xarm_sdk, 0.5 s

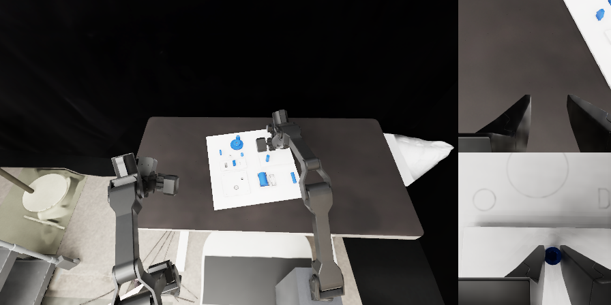R 569 -138 46, 42 8 -90, 18 -98 0, 9. L 309 301 209, 66 -10 -75, -14 -99 0, 27. Camera -95 24 945, 57 4 -82, 3 -100 -3
right.set_servo_cartesian([569.3, -138.0, 45.9, -179.7, -25.5, 10.5])
right.set_gripper_position(89)
left.set_servo_cartesian([309.2, 301.0, 208.7, 179.8, -41.7, -7.9])
left.set_gripper_position(263)

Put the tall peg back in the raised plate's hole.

right.set_servo_cartesian([568.2, -137.3, 35.7, -179.9, -28.9, 10.6])
right.set_gripper_position(15)
left.set_servo_cartesian([309.2, 301.0, 208.8, 179.8, -41.6, -7.9])
left.set_gripper_position(262)
